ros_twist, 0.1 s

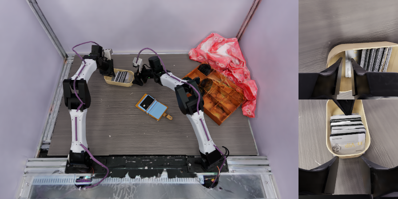R 511 72 42, 24 89 -40, 96 -27 -1, 50. L 559 221 25, 44 -32 -84, -19 -95 26, 19. Camera -158 -29 966, 49 1 -87, -1 -100 -2

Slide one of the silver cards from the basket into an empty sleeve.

right_twist: {linear: {x: 0.000, y: 0.000, z: 0.000}, angular: {x: 0.00, y: 0.00, z: 0.00}}
right_gripper: {position: 0.050}
left_twist: {linear: {x: 0.005, y: -0.006, z: 0.040}, angular: {x: 0.00, y: 0.00, z: 0.00}}
left_gripper: {position: 0.019}
